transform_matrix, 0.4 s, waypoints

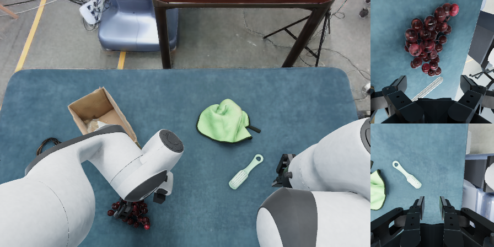R 324 -252 304, -3 2 -100, -100 2 3, 26. L 320 161 88, -34 51 -79, -91 3 41, 85. Camera 252 -38 876, 39 0 -92, 1 -100 0
right matrix: -0.019 -0.999 -0.026 0.324 -1.000 0.018 0.019 -0.252 -0.019 0.026 -0.999 0.304; gripper: 0.026
left matrix: -0.237 -0.910 -0.339 0.320 -0.859 0.033 0.511 0.161 -0.454 0.412 -0.790 0.088; gripper: 0.085

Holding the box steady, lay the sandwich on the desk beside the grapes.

right matrix: 0.147 -0.985 -0.092 0.383 -0.981 -0.157 0.114 -0.151 -0.127 0.073 -0.989 0.291
left matrix: -0.091 -0.960 -0.265 0.375 -0.921 -0.020 0.389 0.165 -0.379 0.280 -0.882 0.204
